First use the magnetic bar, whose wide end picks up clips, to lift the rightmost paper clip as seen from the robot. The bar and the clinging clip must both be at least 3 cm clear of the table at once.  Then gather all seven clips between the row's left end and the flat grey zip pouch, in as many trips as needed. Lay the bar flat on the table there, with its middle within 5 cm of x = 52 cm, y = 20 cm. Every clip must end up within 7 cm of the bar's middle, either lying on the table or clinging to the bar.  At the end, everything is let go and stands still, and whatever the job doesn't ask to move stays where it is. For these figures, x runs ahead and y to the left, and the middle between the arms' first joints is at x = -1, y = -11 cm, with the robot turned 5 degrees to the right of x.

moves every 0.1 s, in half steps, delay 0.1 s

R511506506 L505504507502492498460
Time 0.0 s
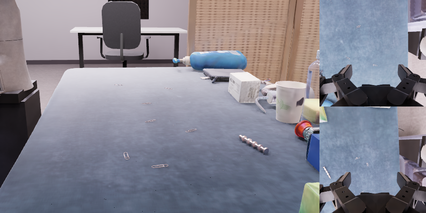C516 R479489370500600500400500496085e362403364 L471490495498600501400498494085e355403488

R522514512498496500500 L508506513503484496460
R550532529498492500500 L519514530507464497460
R574548545496488499500 L527522545511448498460
R607574564496482501500 L540536565516424503460
R633594579493478505500 L552546580521408508461
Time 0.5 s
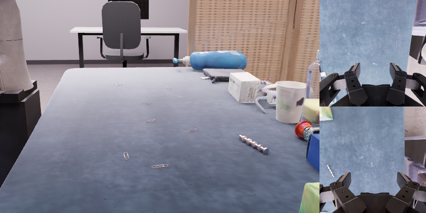C516 R485492373503600499400503493085e368401364 L473490498500600502403500476051e357403487

R654612588493476507500 L567556594522384516470
R667626593491474507500 L580564606521368522479
R671638591491474507500 L591572612518356527487
R674644590491476505500 L598580616515350531500
R668650587491476505500 L601586614509346534500
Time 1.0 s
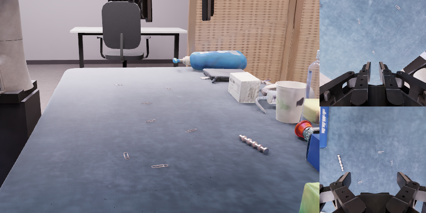C516 R510510387504600495403503477085e402396368 L482499516487599509447501415017e380397484

R665654582491478503500 L599590612502344539500
R646652571491480503500 L598592607495344540500
R628646562492482501500 L599594602488344537500
R602630545494486501500 L598600591480346533500
R582614534494488499500 L596602583477348531500
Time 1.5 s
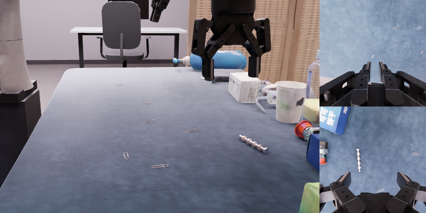C516 R534535400504600491407501462085e438407374 L497514536470594486542500409016e415401502

R560586520496492499500 L588600567474360524500
R545566511496494497500 L582598556474370520500
R530540505 L569588536475388516500
R520522503 L563582525478400511500
R514512502 L553572513483418505500
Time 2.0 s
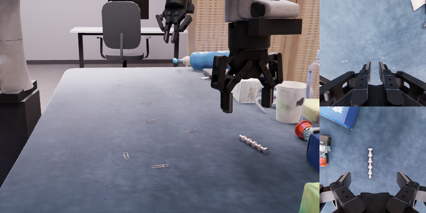C516 R542548403505599490409500458085e451416377 L509531548487587452596499472016e433414519

R510508502 L542564505485430504500
R508508501 L530548501489446502500
R506510501 L519538497492458501500
R504510501 L511524496496472501500
R502506500 L505514497496484499500
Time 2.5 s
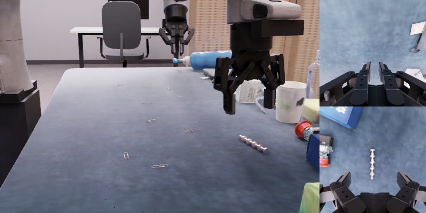C516 R544549404505599489410500457085e451417377 L516541549505582443599500510016e436419524

L503508496498490500500
L502506498498492500500
L500508498498494500500
L500508498498494500500
L500508498
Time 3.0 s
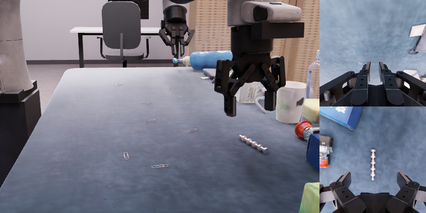C516 R544550404506599489410500457085e452418378 L516542549507582443599501513016e436419524

L500506498
L500504498
hold
hold
hold
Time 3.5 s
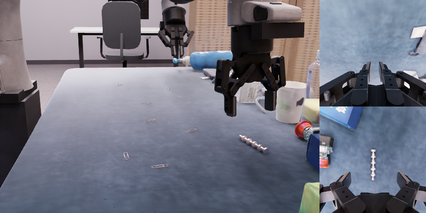C516 R544550404506599489410500457085e452418378 L516542549508582443599501515016e436419524

hold
hold
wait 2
R500506498500500500460
R501512494500500500460
R506530491500502500460
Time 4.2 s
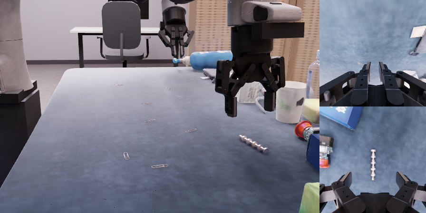C516 R544550403506599489410500457071e453418378 L516542549508582443599500515016e436419524

R508546489500502500465
R508562489500502500475
R507570493500502500485
R509560497500502500495
R510548502
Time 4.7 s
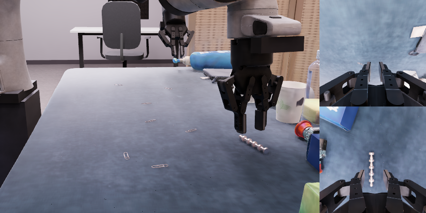C516 R544556401505599489409500458036e455420378 L516542549508582443599500515016e436419524

R513530504
R513516504
R513510504
R512508502
R510508502
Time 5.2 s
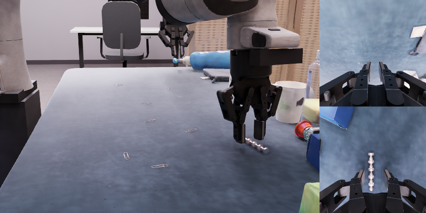C516 R544560402505599489409500459036e457423378 L516542549508582443599500515016e436419524

R510510502
R508510501
R506508501
R504506501
hold
